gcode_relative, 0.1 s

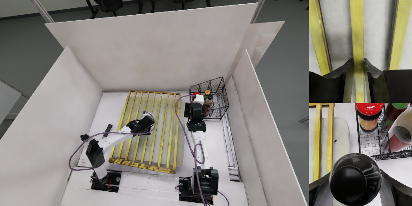R 435 -292 220, 82 -4 -57, -8 -100 -5, 65. L 327 30 98, 46 -3 -89, -7 -100 -1, 17. Camera -12 -196 1064, 51 17 -84, 9 -99 -14

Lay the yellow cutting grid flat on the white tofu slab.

T1 G91 G1 X11.8 Y7.6 Z-1.2 A-0.1 B0.3 C0.5 S23.8
T2 G91 G1 X0.0 Y0.0 Z0.0 A0.0 B0.0 C0.0 S0.0
